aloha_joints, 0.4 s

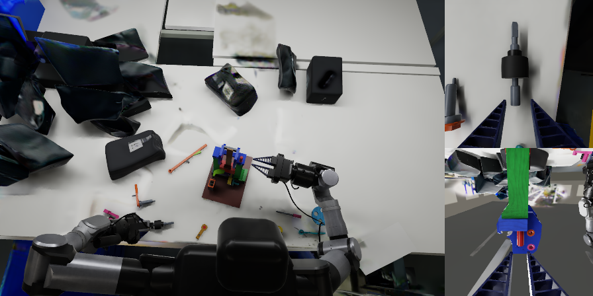R joints -25 -40 10 -82 -134 67 0, 420 -84 262, 23 97 0, -97 23 -1, 22. L joints -11 109 -68 -115 -14 -17 52, 178 367 29, 19 -44 -88, -98 -17 -12, 37. Camera 55 48 1298, 38 0 -93, 4 -100 2
[-0.192, 1.897, -1.183, -2.006, -0.250, -0.293, 0.902, 0.36, -0.445, -0.700, 0.166, -1.435, -2.346, 1.165, -0.004, 0.21]

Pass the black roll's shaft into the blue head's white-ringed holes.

[-0.188, 1.873, -1.179, -1.999, -0.240, -0.276, 0.924, 0.00, -0.445, -0.700, 0.166, -1.435, -2.346, 1.165, -0.004, 0.21]
